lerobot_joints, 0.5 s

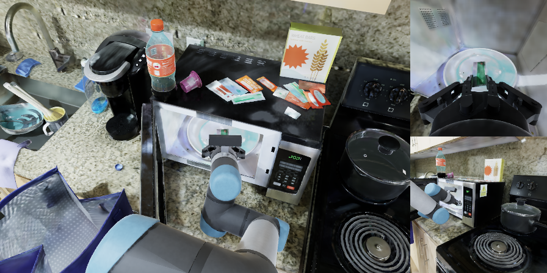R joints -182 -52 100 -196 -72 -11, 785 184 94, 81 28 -51, 33 -95 -1, 31. Camera 148 1 859, 63 24 -74, 36 -93 0
{"j1.pos": -182.0, "j2.pos": -51.7, "j3.pos": 99.7, "j4.pos": -195.6, "j5.pos": -71.9, "j6.pos": -10.8, "grip.pos": 37}

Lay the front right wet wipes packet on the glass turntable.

{"j1.pos": -181.7, "j2.pos": -51.2, "j3.pos": 99.1, "j4.pos": -196.0, "j5.pos": -72.2, "j6.pos": -10.5, "grip.pos": 0}
